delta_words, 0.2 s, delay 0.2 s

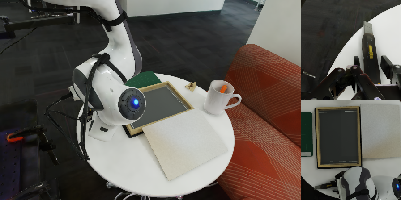R -163 525 480, -45 71 55, 79 3 61, 41. Camera 551, 6 67 74, 100 -9 0

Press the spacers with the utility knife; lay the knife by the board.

R right 2 down 7 away 1 tipaway 1 tipright 1
